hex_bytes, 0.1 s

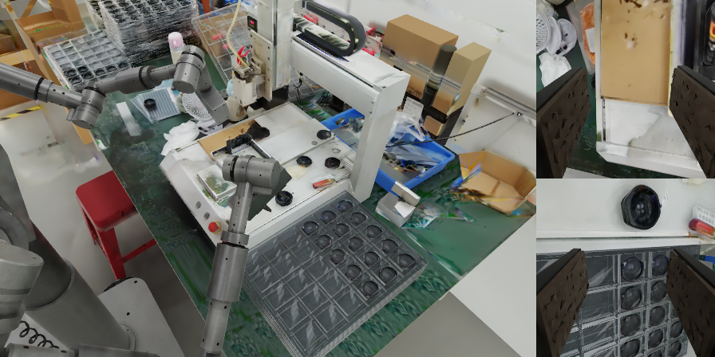R 17 750 609, 29 86 43, 70 -49 51, 44. L -161 702 909, 5 91 41, 56 32 -77, 44. Camera 1007, 0 74 68, 100 0 0

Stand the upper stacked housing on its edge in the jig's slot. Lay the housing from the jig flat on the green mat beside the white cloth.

82781881C8097F479D7298198557EF7F87F7802764
